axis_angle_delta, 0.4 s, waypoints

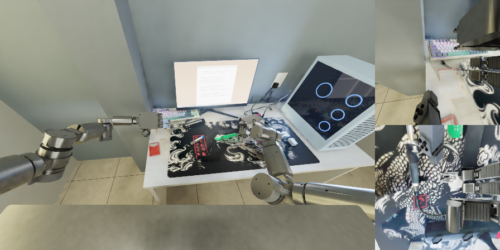R 616 -402 27, -22 -11 -97, -87 47 14, 60, tips -59 -58 142, -74 -124 141, -52 -147 140, -6 -90 64. L 613 196 75, 38 22 -90, 57 -82 4, 94, tips -60 62 142, -80 166 130, -58 193 128, -11 105 32. Base. Camera 57 -1 686, 69 -1 -72, 0 -100 1

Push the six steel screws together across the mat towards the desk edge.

right position: -0.7 -0.4 -0.1; rotation: -0.58 0.50 -0.65 0.3; gripper: 6.1; thumb: 0.0 -0.1 0.0; index: 0.0 -0.1 0.0; middle: 0.0 0.0 0.0; ring: 0.0 0.0 0.0
left rotation: 0.16 -0.97 0.19 0.1; gripper: 9.5; thumb: 0.0 0.1 0.0; index: 0.0 -0.1 0.0; middle: 0.0 0.0 0.0; ring: 0.0 0.0 0.0
base: 0.0 0.0 0.0
